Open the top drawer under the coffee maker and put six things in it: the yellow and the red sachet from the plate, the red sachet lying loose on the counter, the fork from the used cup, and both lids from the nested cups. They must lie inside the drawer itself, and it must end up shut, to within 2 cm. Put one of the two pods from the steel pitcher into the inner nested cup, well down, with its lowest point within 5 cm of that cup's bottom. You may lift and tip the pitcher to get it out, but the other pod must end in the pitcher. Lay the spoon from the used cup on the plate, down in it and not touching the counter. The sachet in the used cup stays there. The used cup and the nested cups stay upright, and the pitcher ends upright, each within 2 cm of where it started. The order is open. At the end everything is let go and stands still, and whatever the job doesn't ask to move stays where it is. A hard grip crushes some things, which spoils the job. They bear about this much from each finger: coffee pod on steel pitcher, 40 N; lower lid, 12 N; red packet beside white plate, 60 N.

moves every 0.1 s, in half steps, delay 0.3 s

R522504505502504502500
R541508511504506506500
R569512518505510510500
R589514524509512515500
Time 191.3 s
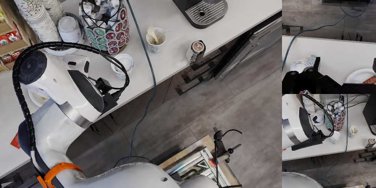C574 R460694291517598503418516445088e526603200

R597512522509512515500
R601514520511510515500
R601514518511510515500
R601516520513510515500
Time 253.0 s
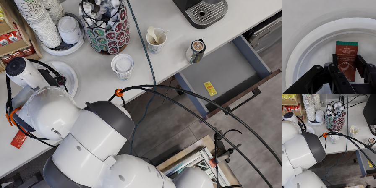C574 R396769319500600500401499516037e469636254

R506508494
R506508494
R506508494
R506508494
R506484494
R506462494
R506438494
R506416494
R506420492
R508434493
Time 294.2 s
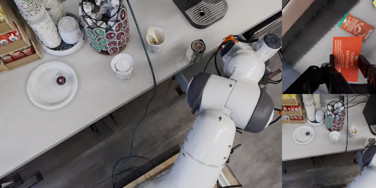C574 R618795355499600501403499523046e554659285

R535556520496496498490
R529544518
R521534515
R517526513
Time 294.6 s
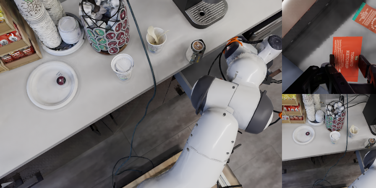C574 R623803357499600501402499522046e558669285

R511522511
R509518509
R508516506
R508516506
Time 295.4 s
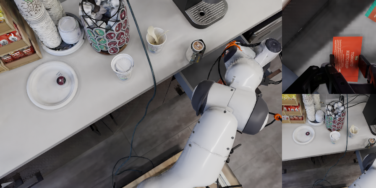C574 R625811358499600501402499521046e560678286

R508496505498500498509
R508496505
R508496505
R506496502
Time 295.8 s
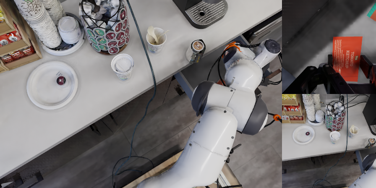C574 R625813358499600501402499521055e560680286

hold
hold
hold
hold
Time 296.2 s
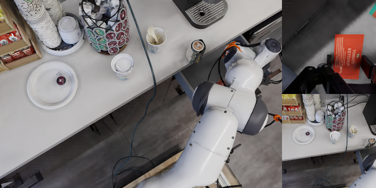C574 R626812359500600501402499520054e561680286

hold
hold
hold
hold
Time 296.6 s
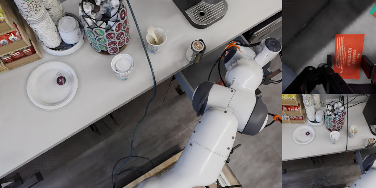C574 R626812359500600500402500521054e561680286

hold
R496478500
R494456500
R476416492500498504476
R455382483500498506476
R418368467499496512480
R385368453499494518490
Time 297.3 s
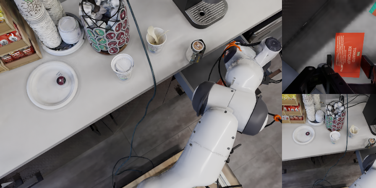C574 R627809360500600501402500521051e560677285

R397404449497492516500
R384414440499492518500
R374420434499490518500
R358414429501490520500
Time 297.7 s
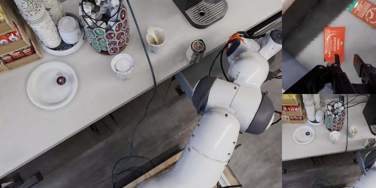C574 R618793360495600501402495521031e557663284

R388430441503492516500
R384422440503492518500
R378418438505492520500
R364410433505492522500
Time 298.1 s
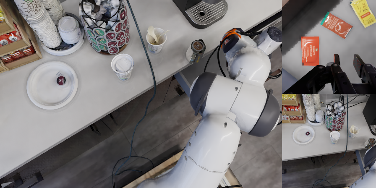C574 R603784355488599500402488518031e552648281

R393428443505494518500
R387424443505494518500
R380420440505494518500
R364414439507492520500
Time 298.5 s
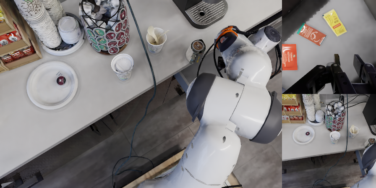C574 R588774351479598500403480515031e548637275

R351406440507492522500
R387426451507494516500
R389426453507494516500
R383426452507496518500
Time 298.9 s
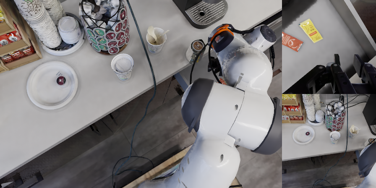C574 R571764347471596499405471513031e543627268

R381430456507496520500
R384432461507496518500
R392436463507496516500
R420452467505498512500
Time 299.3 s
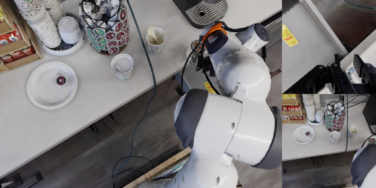C574 R556754344463593500407464510031e538619261

R424456469505498512500
R420456473505500514500
R409450474505500516500
R425458477505500512500
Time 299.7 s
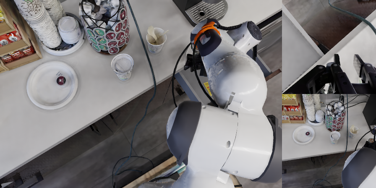C574 R543747342458591500409458507031e534614255

R421456477505500512500
R417454479503500514500
R407450480503502514500
R425460481503502512500
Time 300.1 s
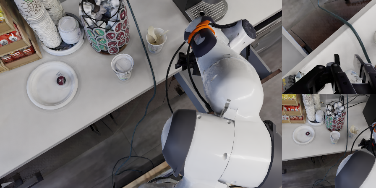C574 R533741342453588500412453504031e532612251

R423460483503502512500
R419458483503502514500
R411454486503504514500
R429462485503504512500
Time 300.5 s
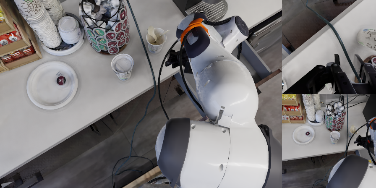C574 R522735342448585500415448502031e529610248

R427462487503504512500
R431466488503504512500
R433468488501504512500
R439472488501504510500
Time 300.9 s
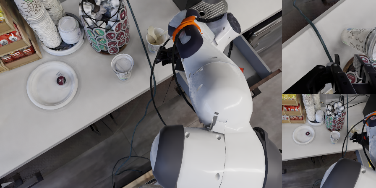C574 R511730343444583500417444501031e527609246

R447476487501504508500
R457486487501504508500
R463494486502504506500
R469502486502504506500
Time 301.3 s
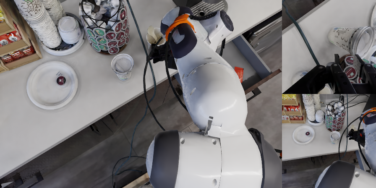C574 R503726344440580500420440500031e526608245

R473506486502504506500
R475508486502506504500
R475510488502506504500
R477512490502506504500
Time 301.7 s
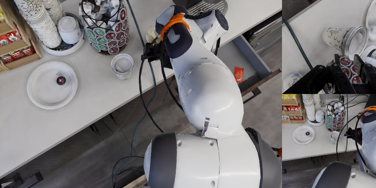C574 R499725344439579499421439499031e525608244

R483512491502506502500
R488512493502506502500
R492512494504506500500
R494510496504506500500
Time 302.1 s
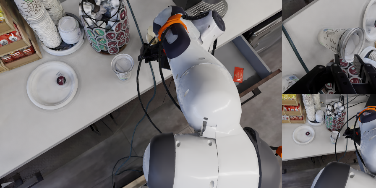C574 R496726343438578499422438499031e524608244

R494510494504506500500
R494510494502506502500
R495508492
R498504494
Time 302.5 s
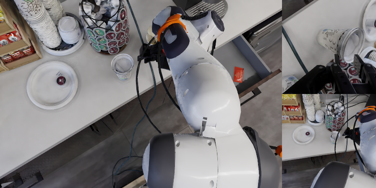C574 R496726343438578500422438500031e524608245

R500500496
R502496498
R504494498
R504494498
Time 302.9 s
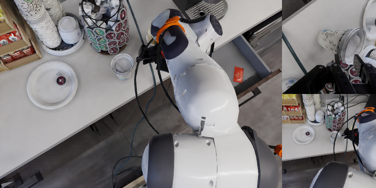C574 R495728342437578501422437502031e524608244

R502496498
hold
hold
hold
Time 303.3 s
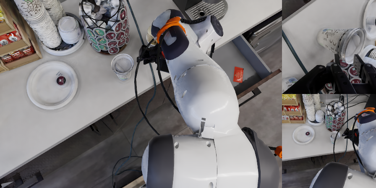C574 R495727342437578502422437501031e524608244

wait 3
R498498496500506500500
R497498492498512498500
R493498486496524496500
R491496479494536494500
R490494473493546492500
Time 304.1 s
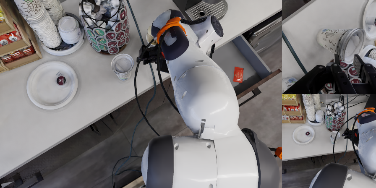C574 R495727342437578502422437502031e524607243

R488490467491550491500
R486490465491552489500
R486490463491552491500
R478504471491550491500
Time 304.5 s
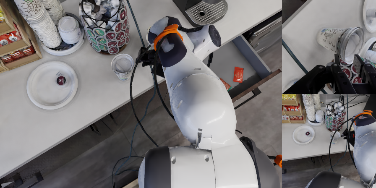C574 R494727340440579512423439517031e522605237

R471520476491546491500
R477520486492534494500
R478526497494522496500
R484524507496512498500
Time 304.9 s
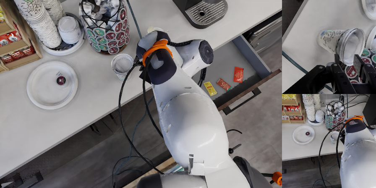C574 R491728336446582522427442537031e520603229

R487526513498508498500
R487528515498506498500
R487526515
R487524517
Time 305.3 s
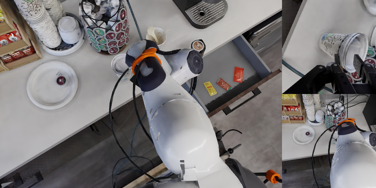C574 R488731334449582525429444543031e518603228

R487522519
R485522523
R485520523
R486518525
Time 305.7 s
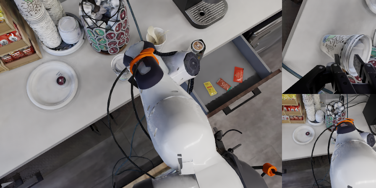C574 R487733334450583525430444545031e518604230

R488514523
R490510523
R493508522
R493506522
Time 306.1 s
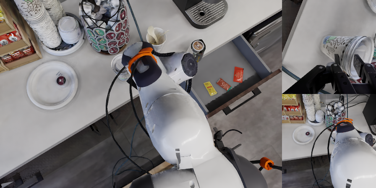C574 R486735334450583524430445545031e518604232

R493506522502500500479
R493506518500500500479
R495506512500500500482
R499504508500500500492
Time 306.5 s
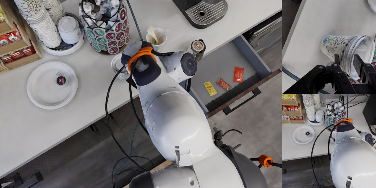C574 R485736335450583525430444545028e518604233

R504502502
R504502498
R502500496
R502500496
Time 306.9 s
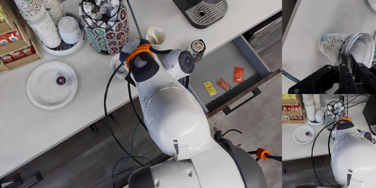C574 R484736337450583525430444545010e517605235

R502500496
R500500496
R500500496
R500500496
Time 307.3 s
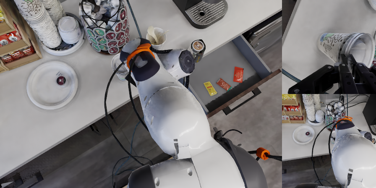C574 R485736337450583525430444545010e518605236

R500500496
R500500496
R500500496
R500500496
R500500496
R500500496
R500500496
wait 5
R500498498500500500506
R500498498500500500506
hold
R498496502
R498494504
R498492504
R498492504
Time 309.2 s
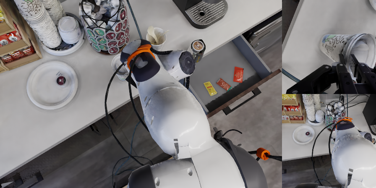C574 R485737336450583524430445545016e518605236

R498494504
R498496504
hold
R498500502500500500492
R498500502498500500492
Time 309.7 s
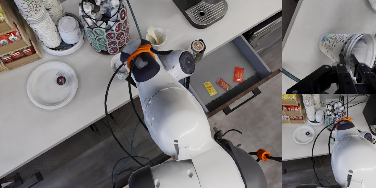C574 R485736337450583525430444544016e518605235

R498500502498500500495
hold
hold
hold
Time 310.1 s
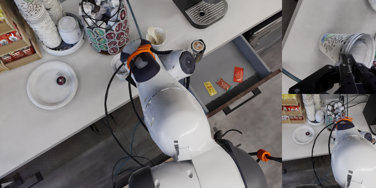C574 R485736337450583525430444544009e518605235

hold
hold
hold
hold
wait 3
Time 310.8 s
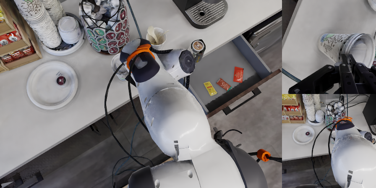C574 R485736337450583525430445545009e518605235

hold
R500502500500500500506
R500502500500500500506
hold
hold
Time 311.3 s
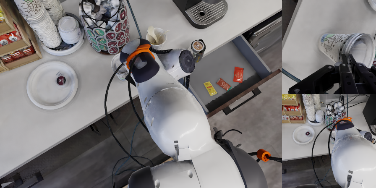C574 R485736337450583525430445545010e518605235

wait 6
R500500502502500500493
R500500502502500500493
R502500502502500500495
hold
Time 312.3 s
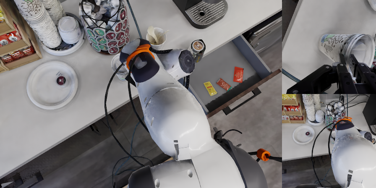C574 R485736337450583524430445545013e518605235

hold
hold
hold
hold
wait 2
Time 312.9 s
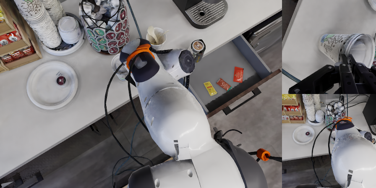C574 R485736337450583525430445545009e518605235

hold
hold
hold
hold
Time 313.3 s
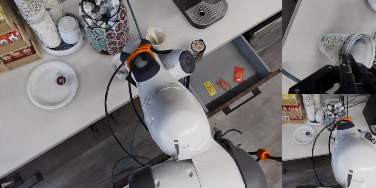C574 R485736337450583525430444545009e518605235

R500490500
R498478502
R498460502
R500440500
R500432496
R499430490
R497446486
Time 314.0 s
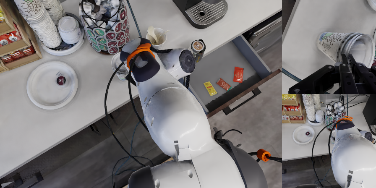C574 R485734338451583526429444543009e518605234

R499466484494502502500
R499482482492502501500
R501492480492502501500
R501494480492500501500
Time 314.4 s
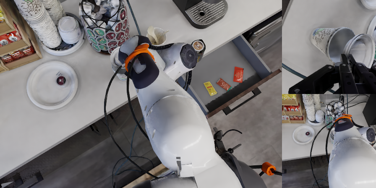C574 R485726340450582528429443543009e518604229

R501494480492500499500
R501494482
R503494488
R503494492
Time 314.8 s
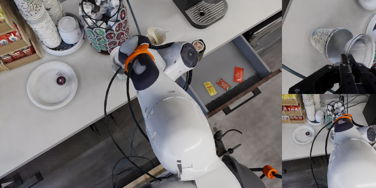C574 R484726339450583526430444544009e518603228

R502498496
hold
hold
hold
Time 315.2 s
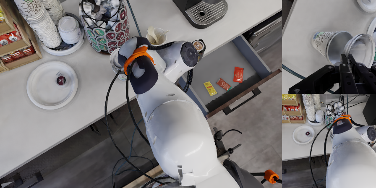C574 R485725337450583525430445545009e518603227

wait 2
R507492484
R518482467
R534482444
R547484427
R556486413
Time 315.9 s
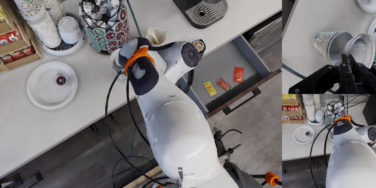C574 R486725336450583524430445545008e518603224

R545490429
R548492431504500500500
R554494433
R565498428504500500500
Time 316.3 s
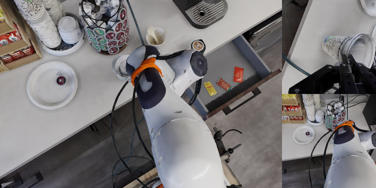C574 R492724326451584523430446547008e518602216

R554498441
R561498448506500500500
R567500454506500498500
R579504455506502498500
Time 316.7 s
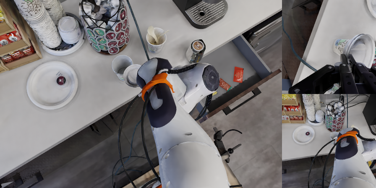C574 R501724317451584524431446549008e519602206

R564502466
R570504478504502498500
R575508491504502498500
R588512500502504498500
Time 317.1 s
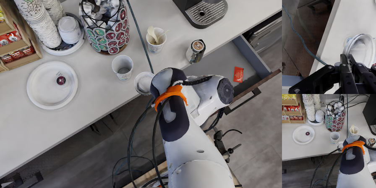C574 R511726310453585525432447551008e519603200

R572510503
R575516517502502498500
R576520533502504498500
R587522548500506496500
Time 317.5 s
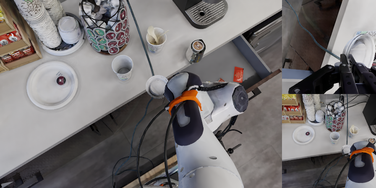C574 R522727308455585527433448554008e519603200

R577522547
R583526553500504496500
R586528560500504494500
R596530564500506494500
